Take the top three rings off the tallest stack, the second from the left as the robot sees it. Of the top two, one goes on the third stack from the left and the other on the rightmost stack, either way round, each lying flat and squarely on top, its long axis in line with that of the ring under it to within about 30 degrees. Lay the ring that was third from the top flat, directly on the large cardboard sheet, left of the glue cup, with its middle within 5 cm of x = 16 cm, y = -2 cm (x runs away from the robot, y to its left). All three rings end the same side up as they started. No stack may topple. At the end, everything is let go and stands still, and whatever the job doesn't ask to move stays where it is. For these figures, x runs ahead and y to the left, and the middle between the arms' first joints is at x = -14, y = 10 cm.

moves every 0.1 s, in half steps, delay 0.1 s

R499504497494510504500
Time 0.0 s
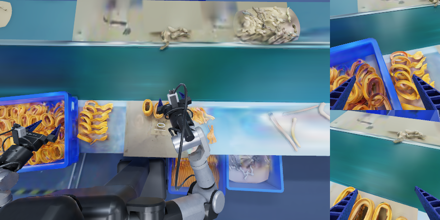C582 R506687295473556578594499533104e543663183 L352691259517557580598499480104e341665141

R498506495491520507500
R490506492485530512500
R490510488479540516500
R485510488479544518500
R485512488478546520500
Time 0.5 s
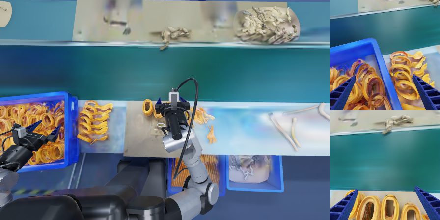C582 R506690293489566575599511505104e538667189 L352691259517557580598499480104e341665141

R485512488478546520500
R488512487476546519500
R488512487476548519500
R489512490476548519500e482486566
R488514487476548519500e502466563
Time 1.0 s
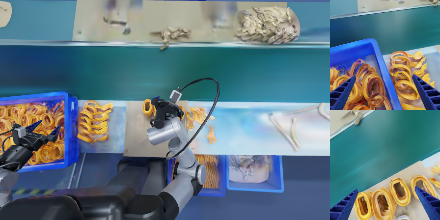C582 R504694289506580559587525457104e529670204 L352691259517557580598499480104e341665141

R494514487475548516500
R492514486474548518500
R499514487475548516500e533428549
R499514487475548516500
R496514488475548516500
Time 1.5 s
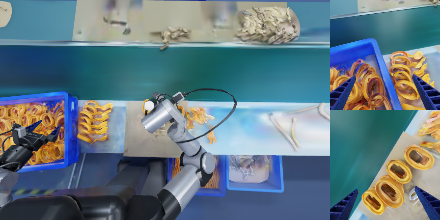C582 R501698284512593534553523418104e534657218 L352691259517557580598499480104e341665141

R493514485474550518500e502462530
R497514486475550516500
R498514489477546515500
R492514486477542517500
R495510490483532513500
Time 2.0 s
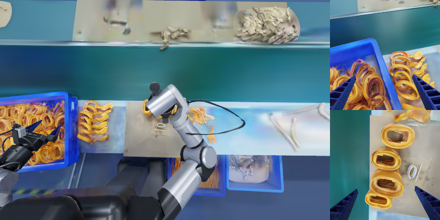C582 R499702280505600508509507401104e533650224 L352691259517557580598499480104e341665141

R498508495488524508500
R497504497494512504500e509482503
Re512482502
R504498501
hold
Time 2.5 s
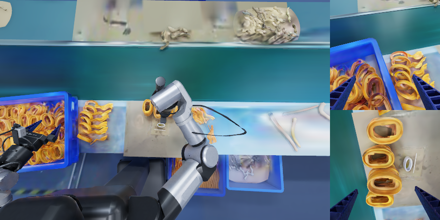C582 R499703279500600500495500400104e534648226 L352691259517557580598499480104e341665141

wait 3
R486514503500502500500
R473526505500506500500
R463542503499508502500
R462548505500508500500e492498510
R475550499e502488505
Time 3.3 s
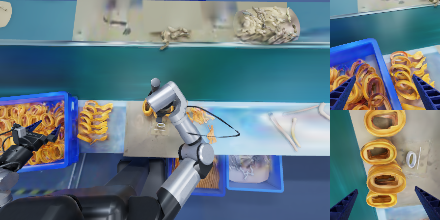C582 R493709280499600500490500400104e531650226 L352691259517557580598499480104e341665141

R496544500
R501534498
R501528498
R501516498499500502477e506492500
R501506496500500500477e508488501
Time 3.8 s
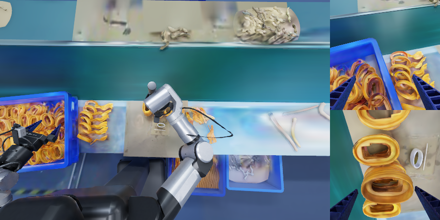C582 R491718280500600500489500401099e531650227 L352691259517557580598499480104e341665141

R504500500501500498487
R500500500500498500493
R500500500500500500493
R500500500500500500493
R506480500
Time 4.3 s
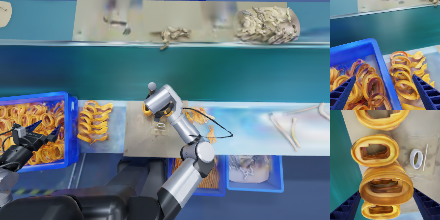C582 R491718280500600500489500401088e533648226 L352691259517557580598499480104e341665141

R513460499
R540466500500496500490
R563484496500494500490
R562496493e540466478
R547498494500498500490e532468484
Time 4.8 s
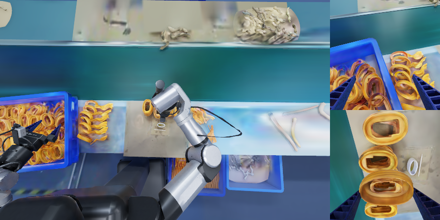C582 R500713279500600500492500400088e537644225 L352691259517557580598499480104e341665141

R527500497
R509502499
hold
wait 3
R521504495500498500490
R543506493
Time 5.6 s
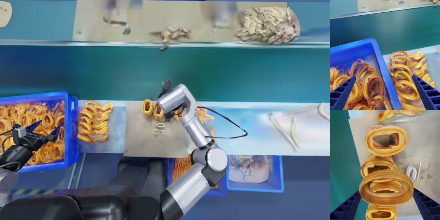C582 R505712279500600500494500400088e541640222 L352691259517557580598499480104e341665141

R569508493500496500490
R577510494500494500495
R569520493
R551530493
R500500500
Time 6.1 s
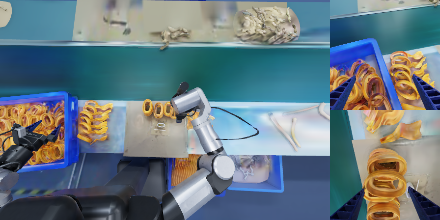C582 R520716277500600500498500400080e545638217 L352691259517557580598499480104e341665141

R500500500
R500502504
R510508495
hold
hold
